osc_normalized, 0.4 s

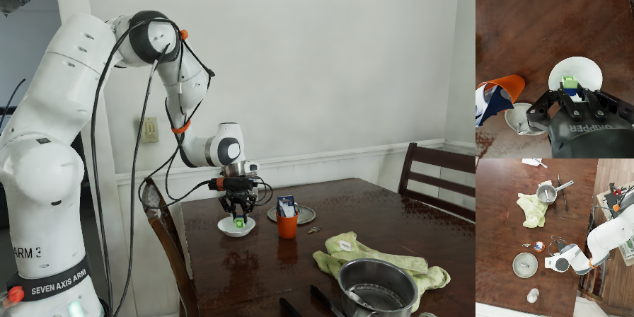R 580 67 54, 4 -5 -100, -46 89 -7, 32. Camera -102 -626 493, 69 69 -22, 70 -71 -5

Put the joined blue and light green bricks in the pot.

[-0.060, -0.308, 0.354, 0.026, -0.027, -0.002, 1.00]
